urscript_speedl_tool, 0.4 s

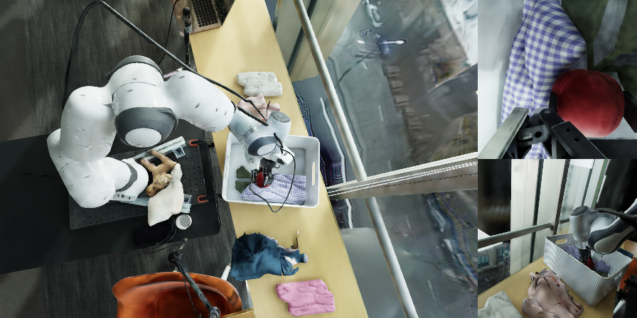R 108 1018 124, -9 87 -49, -16 48 86, 65. Camera 1075, 0 98 20, 100 0 0

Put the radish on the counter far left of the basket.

speedl(in_tool([0.056, -0.064, -0.235, -0.17, 0.03, 0.23]), a=5)
rq_move(183)
